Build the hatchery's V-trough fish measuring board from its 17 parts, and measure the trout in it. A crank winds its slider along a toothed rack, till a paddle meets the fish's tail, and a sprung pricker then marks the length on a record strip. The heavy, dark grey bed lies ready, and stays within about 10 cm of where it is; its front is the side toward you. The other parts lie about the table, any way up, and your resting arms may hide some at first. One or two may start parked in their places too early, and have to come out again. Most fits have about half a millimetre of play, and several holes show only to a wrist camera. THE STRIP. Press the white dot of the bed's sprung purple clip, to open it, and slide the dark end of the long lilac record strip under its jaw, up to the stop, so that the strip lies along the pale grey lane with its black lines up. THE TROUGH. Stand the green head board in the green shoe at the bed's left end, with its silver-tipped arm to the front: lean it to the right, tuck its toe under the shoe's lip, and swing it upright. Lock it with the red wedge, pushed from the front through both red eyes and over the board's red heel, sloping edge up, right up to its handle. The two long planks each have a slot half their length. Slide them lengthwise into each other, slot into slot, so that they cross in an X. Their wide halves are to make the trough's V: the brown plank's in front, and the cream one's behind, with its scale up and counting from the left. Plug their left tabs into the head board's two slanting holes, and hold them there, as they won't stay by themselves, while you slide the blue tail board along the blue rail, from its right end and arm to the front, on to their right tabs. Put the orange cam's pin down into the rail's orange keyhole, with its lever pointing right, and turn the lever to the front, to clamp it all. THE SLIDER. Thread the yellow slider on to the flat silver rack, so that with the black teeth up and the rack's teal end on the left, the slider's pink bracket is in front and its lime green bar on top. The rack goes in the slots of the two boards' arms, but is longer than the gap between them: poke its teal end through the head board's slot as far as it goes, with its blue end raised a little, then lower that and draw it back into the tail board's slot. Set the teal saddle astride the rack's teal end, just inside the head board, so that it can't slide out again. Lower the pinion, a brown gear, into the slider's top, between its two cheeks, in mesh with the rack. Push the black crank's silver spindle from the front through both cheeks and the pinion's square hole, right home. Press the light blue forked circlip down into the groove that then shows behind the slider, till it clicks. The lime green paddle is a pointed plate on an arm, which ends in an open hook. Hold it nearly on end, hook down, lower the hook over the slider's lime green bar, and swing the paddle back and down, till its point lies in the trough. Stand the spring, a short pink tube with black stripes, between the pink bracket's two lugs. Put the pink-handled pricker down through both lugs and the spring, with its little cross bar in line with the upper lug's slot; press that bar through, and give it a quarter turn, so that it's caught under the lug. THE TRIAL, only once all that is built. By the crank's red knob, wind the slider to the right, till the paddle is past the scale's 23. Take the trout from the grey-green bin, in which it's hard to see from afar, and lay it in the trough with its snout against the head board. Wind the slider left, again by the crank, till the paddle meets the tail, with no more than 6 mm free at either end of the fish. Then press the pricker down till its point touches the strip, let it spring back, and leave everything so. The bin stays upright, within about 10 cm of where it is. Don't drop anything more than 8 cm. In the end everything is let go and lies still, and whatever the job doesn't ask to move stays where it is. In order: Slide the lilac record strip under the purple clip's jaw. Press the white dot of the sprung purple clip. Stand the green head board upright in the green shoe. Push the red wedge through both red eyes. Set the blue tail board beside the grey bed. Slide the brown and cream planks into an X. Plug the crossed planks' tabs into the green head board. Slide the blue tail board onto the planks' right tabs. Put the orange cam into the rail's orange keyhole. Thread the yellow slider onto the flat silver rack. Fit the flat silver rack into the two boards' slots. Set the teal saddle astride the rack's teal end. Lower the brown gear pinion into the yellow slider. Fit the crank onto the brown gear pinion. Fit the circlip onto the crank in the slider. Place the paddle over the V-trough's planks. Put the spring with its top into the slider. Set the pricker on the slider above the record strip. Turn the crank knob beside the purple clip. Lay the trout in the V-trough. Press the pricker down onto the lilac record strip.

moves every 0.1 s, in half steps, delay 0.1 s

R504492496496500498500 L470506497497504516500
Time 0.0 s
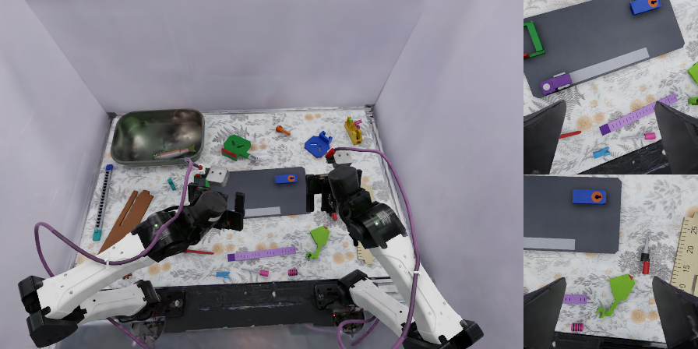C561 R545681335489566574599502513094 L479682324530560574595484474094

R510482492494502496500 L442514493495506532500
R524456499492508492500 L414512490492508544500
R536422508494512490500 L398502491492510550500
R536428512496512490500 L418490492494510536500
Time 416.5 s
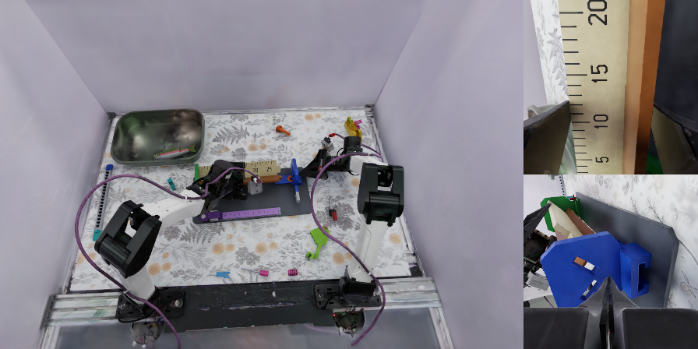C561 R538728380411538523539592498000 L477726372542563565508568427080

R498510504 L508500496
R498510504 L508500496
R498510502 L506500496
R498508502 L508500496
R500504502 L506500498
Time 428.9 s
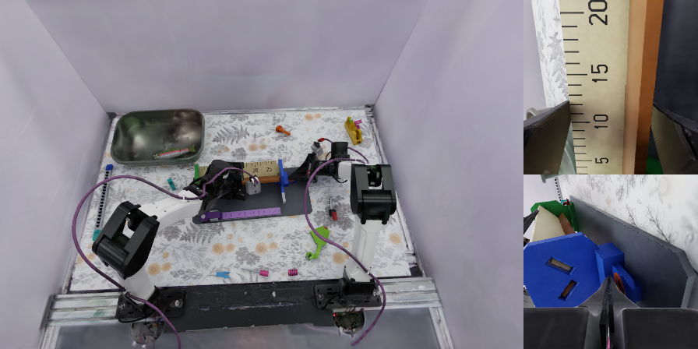C561 R529734379411539523539592496000 L477725372546562563509568427080

R492498498
R492498498
R494500498
R494500498
R494500498
R494500498
R494498498
R494500498
R494500498
R494498498
R494498498 L500500500500500498515
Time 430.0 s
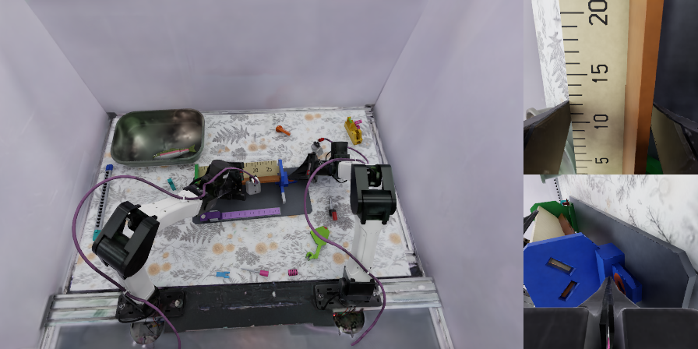C561 R528734379411539524540592497000 L477725372546562563509568427080

R494500498 L500500500500500498515
R494500498 L500500500500500498514
hold
R506500500 L500496504504504502500
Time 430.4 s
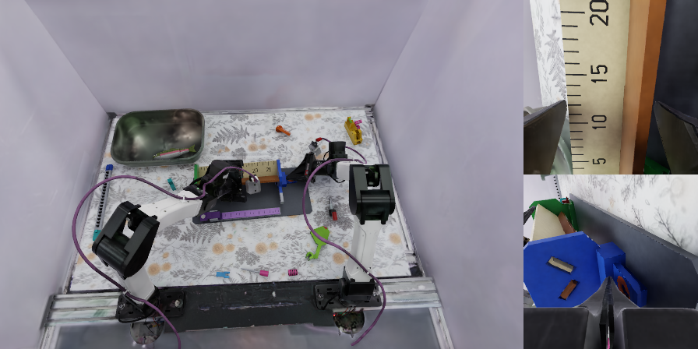C561 R527733378411539522540592498000 L477726371546562563511567426093

R506500500 L500498502504504504500
R506500500 L500498502504504504500
R506500500
R506500500
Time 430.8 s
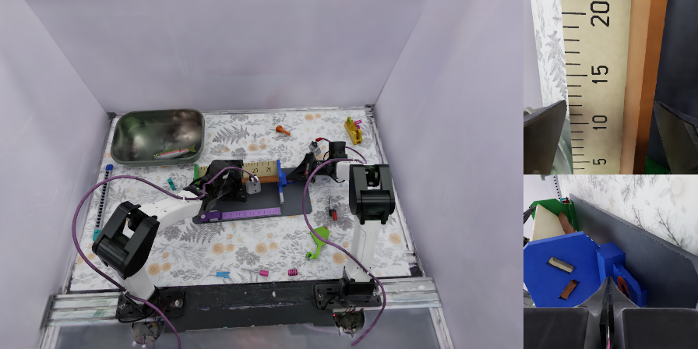C561 R527733378411539522540592498000 L478726372546562564511567427093

R506500500
R506500500
R502500502
R500500502
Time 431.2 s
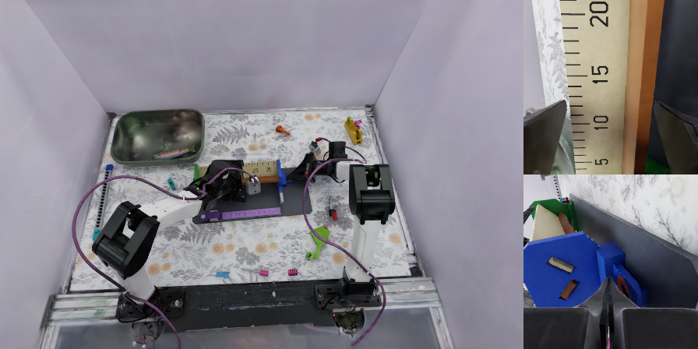C561 R527733378411539522540592498000 L478725372546562564509568427093

R496500500
R492500500
R492500500
R492500500
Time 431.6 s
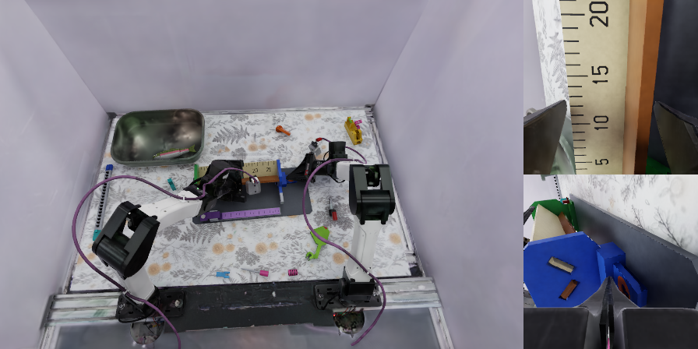C561 R527733378411539523540592497000 L478725372546562564509568427093

R492500500 L494496492
R492500500 L489492483496500502500
R492500498 L489492483
R492500498 L491486486
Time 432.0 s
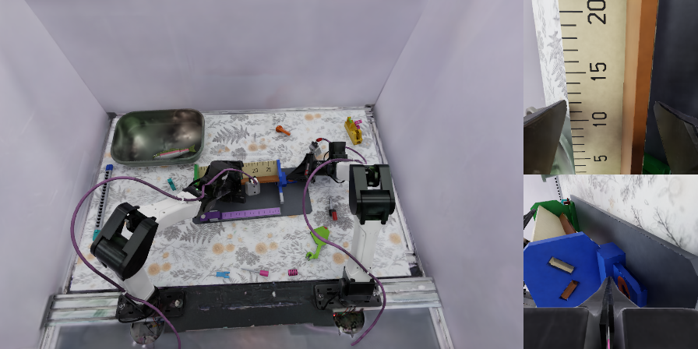C561 R527733379411539523539592496000 L477724371546562564509568427093

R492500498 L489494485496500502500
R492500498 L487500481
R492500498 L487500481
R492500498 L487498483496500502500
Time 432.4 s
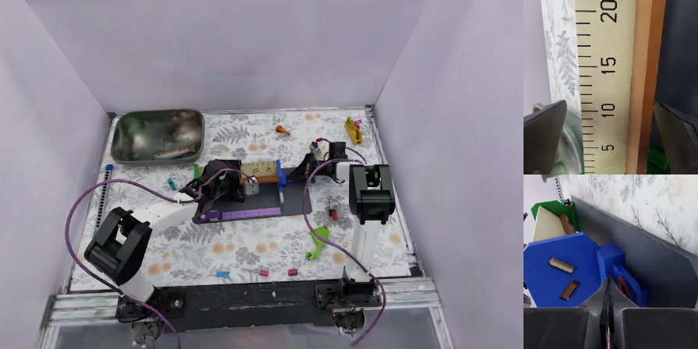C561 R527733379411539523539592496000 L476721370547560565510569428093

R494500500 L487498483
R492500498 L487502485
R492500498 L490506490
R492500498 L492510494494500504500
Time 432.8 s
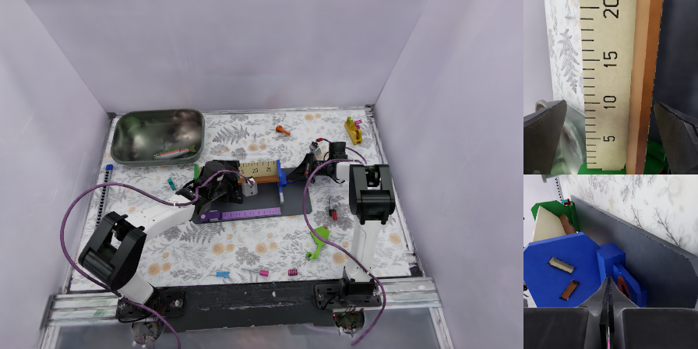C561 R527733379411539523539592496000 L475719368547559565510570429093

R492500498 L492514494494500504500
R494500498 L494514494494500504500
R494502498 L494514494494500504500
R492500498 L494512496494500504500
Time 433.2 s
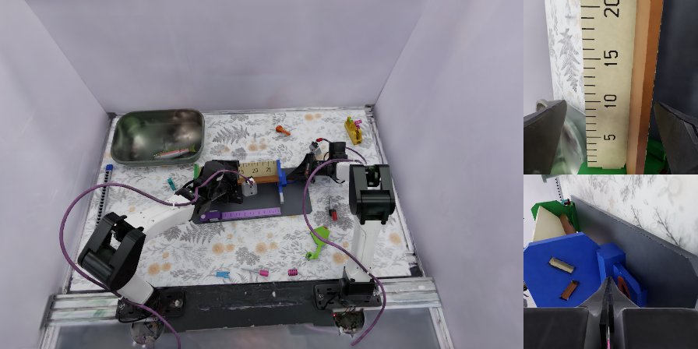C561 R527733379411539523539592496000 L475719368547560565510569429093

R492500498 L496510496
R492500498 L498506498
R492500498
R494500498
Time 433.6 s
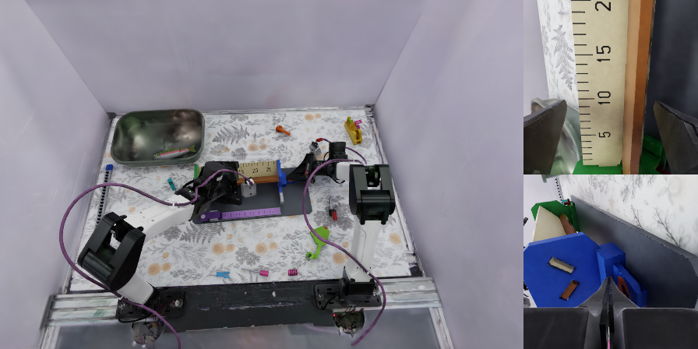C561 R527733379411539523539592496000 L474720367546562563509568427093

R492500498 L504498504
R494500500 L504498504
R492500498 L504498504
R492500498 L502498504
R492500498 L502498504
R492500498 L502498504
R494500498 L502498504
R494500498 L502498504
R508498494 L495488484498500500500
R524494491500496498500 L486476465496500502500
R536486496 L477462443
R546478498498498498500 L469444425498498502500
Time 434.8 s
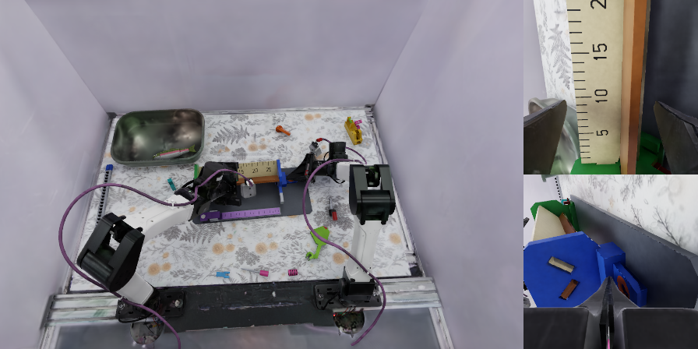C561 R527734378411539522540592496000 L473719366546563562508567426093

R548472506 L470452421
R547462516506502496540 L466474412492494502500
R543454520510500490540 L466494404488492501500
R535450522513500489533 L464508406484490501500
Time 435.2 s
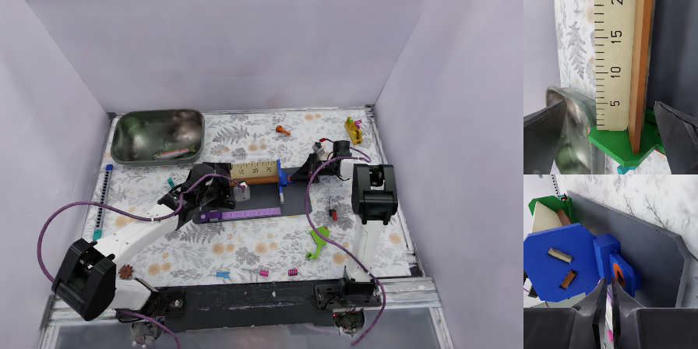C561 R530732377411540520540591495022 L470707357547560564510569429093

R531460531521498475500 L447506434480476495500
R526468537528498467500 L431502467476464491500
R522476543534494460500 L417508484471454487500
R520480545540494456500 L408506494469448485500
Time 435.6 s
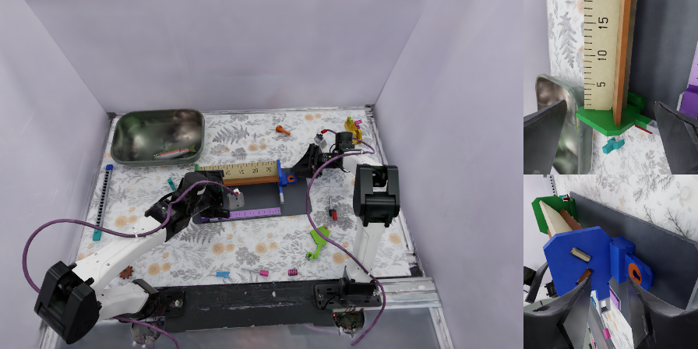C561 R532726381413545522547588504040 L465705349545563563516564425093

R514490545540490454500 L412490494473446483500
R514500543540490452500 L422478492477448479500
R518506547540490452500 L425476487479448479500
R522512549540492450500 L423480484479448479500
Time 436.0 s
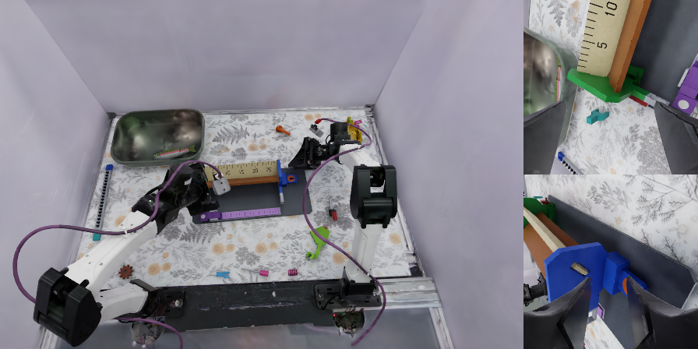C561 R530725386421556526561576523040 L452704350534568565539553425093

R526514551540492450500 L425482479477448479500
R526514555540490450500 L427482477479448477500
R527512559540490450500 L431480473479448477500
R527514561540490450500 L435480469479448475500
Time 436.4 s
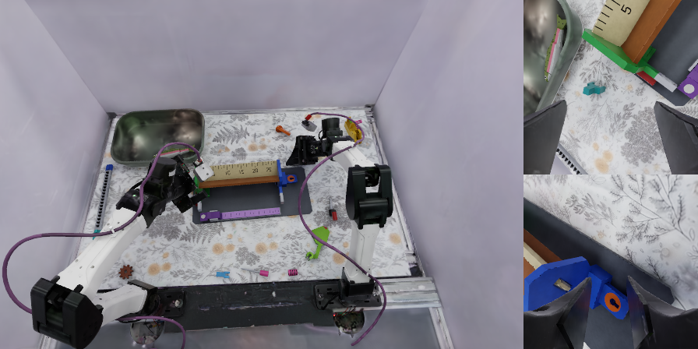C561 R528727390431565532572557539040 L441701350525571566561542433093

R529520559538490450500 L440478465481448475500
R529524559536490448500 L440480463481448475500
R529524563538490448500 L442480459481448475500
R531524567538492448500 L444480457481448475500
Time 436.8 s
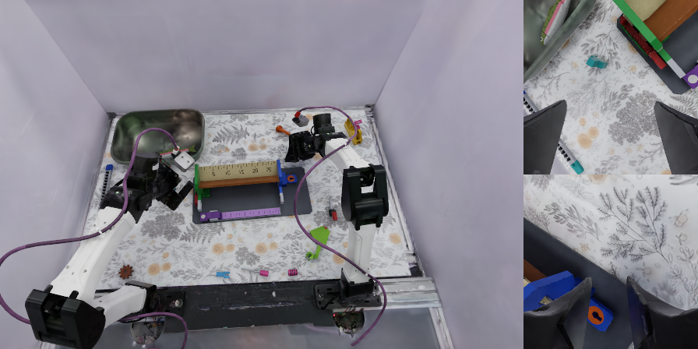C561 R527728395442572539578535552040 L430697348516574566579531447093

R531524569536492448500 L448480456483450473500
R531520573538492448500 L452480454483450473500
R531512577541492446500 L454478450485450473500
R531508577541492446500 L458478450485448473500
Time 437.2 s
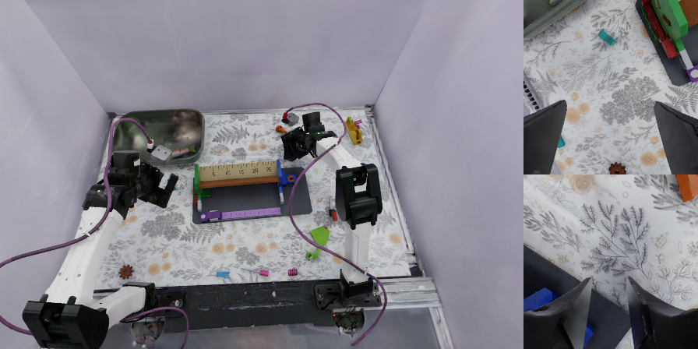C561 R526730400454576546578510561040 L421693344508577564592519466093

R529502577541492446500 L460478448487448473500
R528500579541494446500 L462478446485448473500
R529496575539494446500 L462476448489450475500
R527492575539496446500 L464474452491452478500
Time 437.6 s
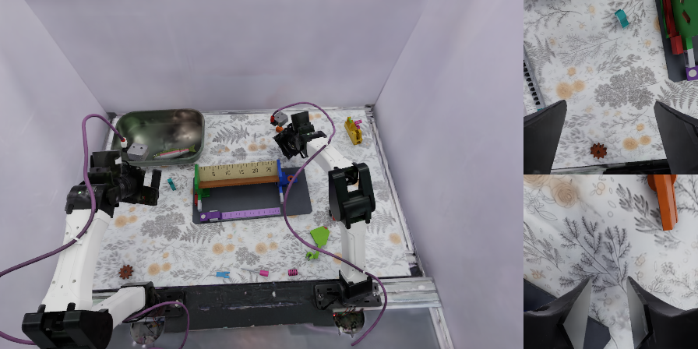C561 R525731406467577555573484566040 L414689339501579561599507489093

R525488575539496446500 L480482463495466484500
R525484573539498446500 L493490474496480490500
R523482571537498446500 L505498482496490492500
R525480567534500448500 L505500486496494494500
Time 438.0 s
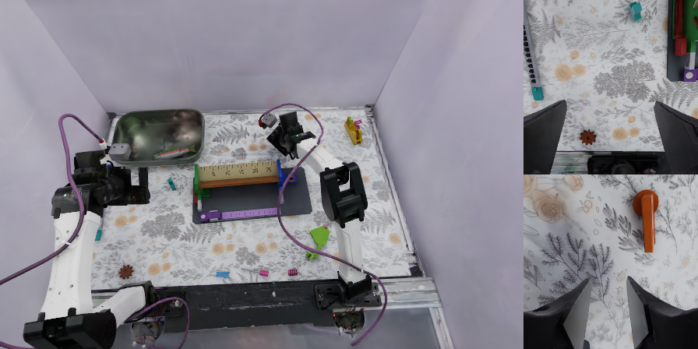C561 R523731412479574564563460567040 L409686336497580560600501504093

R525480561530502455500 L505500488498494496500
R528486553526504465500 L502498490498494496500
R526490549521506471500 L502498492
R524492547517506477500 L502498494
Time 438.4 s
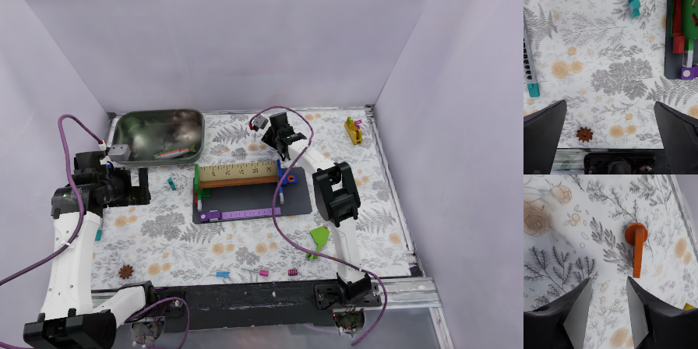C561 R521730416488569571552443564040 L410687335497581558600499506093

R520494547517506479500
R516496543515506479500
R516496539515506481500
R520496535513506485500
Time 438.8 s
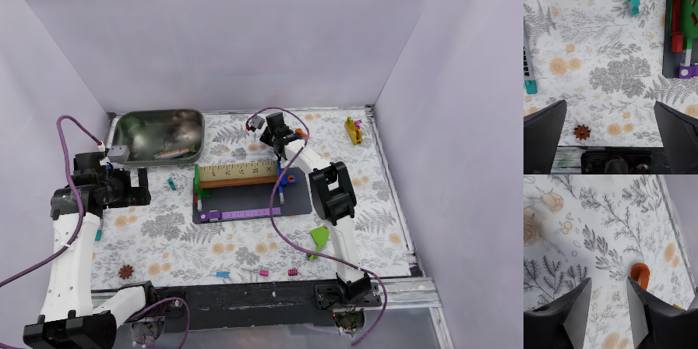C561 R520730419492567574547437562040 L410686334497581558600498508093

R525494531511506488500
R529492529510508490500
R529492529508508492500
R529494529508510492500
